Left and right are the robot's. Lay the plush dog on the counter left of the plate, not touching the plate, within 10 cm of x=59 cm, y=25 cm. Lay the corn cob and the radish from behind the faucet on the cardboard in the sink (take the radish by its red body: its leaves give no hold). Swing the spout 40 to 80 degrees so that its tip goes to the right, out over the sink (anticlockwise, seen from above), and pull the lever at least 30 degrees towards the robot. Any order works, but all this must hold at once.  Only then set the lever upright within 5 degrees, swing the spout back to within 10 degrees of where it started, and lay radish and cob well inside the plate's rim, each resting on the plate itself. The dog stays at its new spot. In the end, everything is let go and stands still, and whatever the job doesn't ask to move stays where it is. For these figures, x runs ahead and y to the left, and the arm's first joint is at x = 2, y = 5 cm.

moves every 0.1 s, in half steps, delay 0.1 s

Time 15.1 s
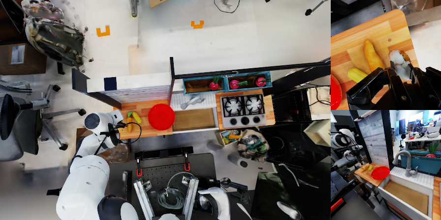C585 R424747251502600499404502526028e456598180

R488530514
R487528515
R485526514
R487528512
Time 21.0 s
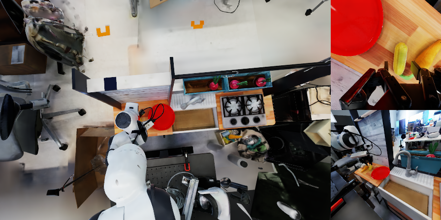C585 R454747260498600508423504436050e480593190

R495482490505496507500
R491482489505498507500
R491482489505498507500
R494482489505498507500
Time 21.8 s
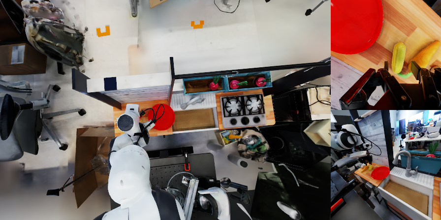C585 R454745259495599510424503435050e482590190

hold
R497504503
R497504503
R499504504
R499504504
R499504504
R499504504
R499504504
R499504504
R499504504
R499504504
R499504504
R500504503
R499504502
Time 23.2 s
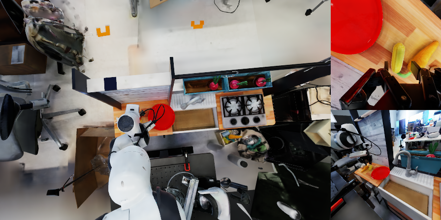C585 R454744258495599510424502435050e482590189

R500504500
hold
hold
hold
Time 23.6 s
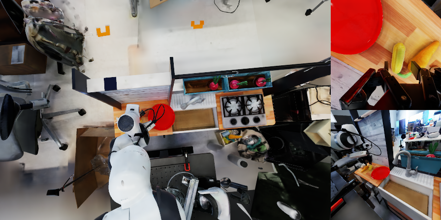C585 R454745259495599510424502435050e482591190

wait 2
R500518500
R500534500500502500500
R500534500
R500540503500502503500
R498540506
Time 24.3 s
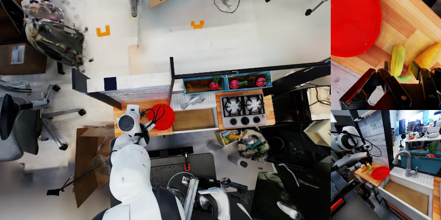C585 R454748258495599509424502435050e482593191

R499538507
R499534507502504504500
R499528507502504504500
R501520508503504503500
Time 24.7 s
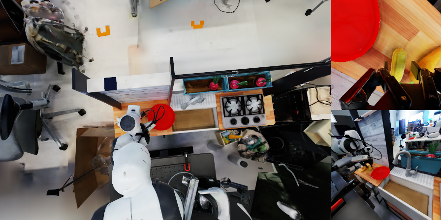C585 R453754258494599509424501435050e482598192

R501516508502504504500
R501516508502504504500
R500518506502504504500
R500518506503504505500
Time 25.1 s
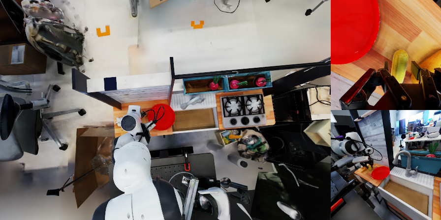C585 R453756258494599509424501435050e481600193

R499514504502504504500
R499508504
R498504506
R498500506
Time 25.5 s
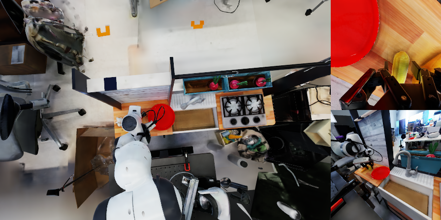C585 R453758258494599509424501435050e482602193

R499500504
hold
hold
hold
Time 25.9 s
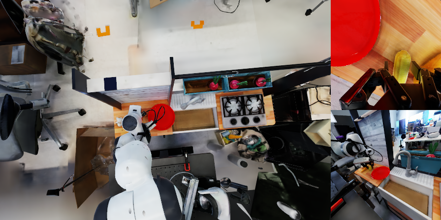C585 R454758259493599510423501436050e482602193

hold
hold
hold
hold
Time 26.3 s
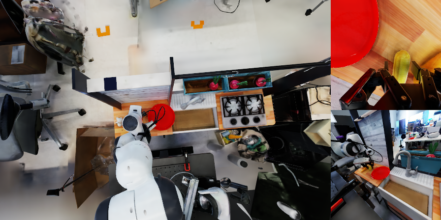C585 R453758259492599510423500437050e482602194

hold
hold
R502500501500498500460
R502500501500498500460
R500500500500498500460
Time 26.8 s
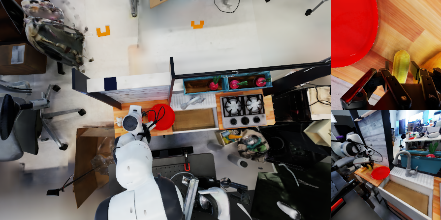C585 R453758259492599510423500437042e482602194

R500500500500500500462
R500500500500500500472
R500500500500500500477
R500500500500500500477
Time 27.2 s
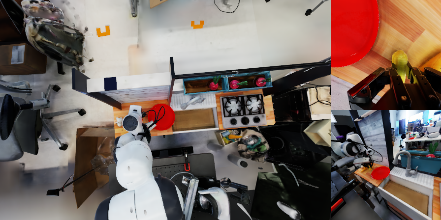C585 R453758259492599510423500436023e482602194

R500500500500500500477
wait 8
R501480498
R503460497
R508420494
R516386488
R548390475498504499490
R577408463494508498490
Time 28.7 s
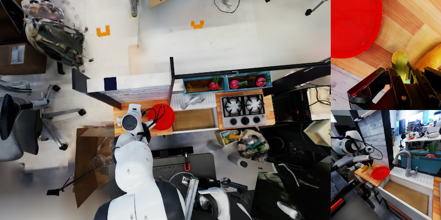C585 R453751261491599512423501437023e484597193

R599434453491510498490
R583456453490508496490
R582470455491510498490
R581478459491510498490
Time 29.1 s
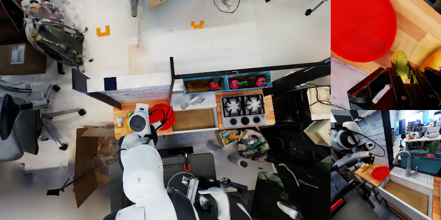C585 R465743260492599512420501440023e490588191

R588480460490512499490
R573480465493510499490
R579480468493510499490
R580480466494510500490
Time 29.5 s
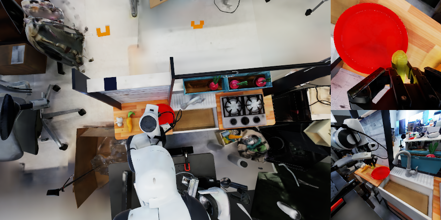C585 R479743257493599510416500445023e498586190

R588480465494510500490
R573478468494510500490
R576478471494510500490
R577480472494510500490
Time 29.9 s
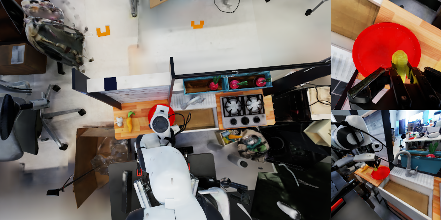C585 R492743256494599508413499450023e505585190

R583480471494512500490
R570482471494510500490
R573482474493510499490
R576484476493510499490
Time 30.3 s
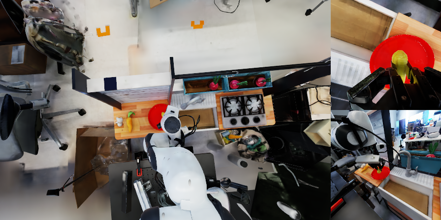C585 R503743255494599508411498454023e511585189

R583484477492512501490
R571484479492510501490
R574486482492510501490
R577488487492510501490
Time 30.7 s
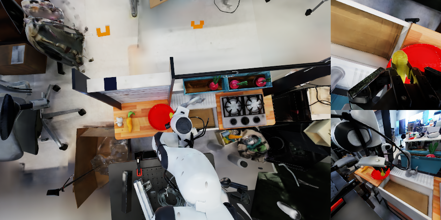C585 R516743254495600508408498460023e518585188

R583490493490512499490
R569490494492510501490
R569504497492510501490
R571518498490510502490
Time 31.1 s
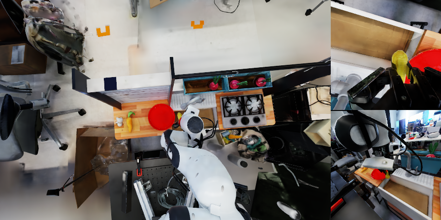C585 R527742254495600507406498465023e523585187

R578532499490512502490
R561532500492510501490
R543554500492506501490
R524574500492502501490
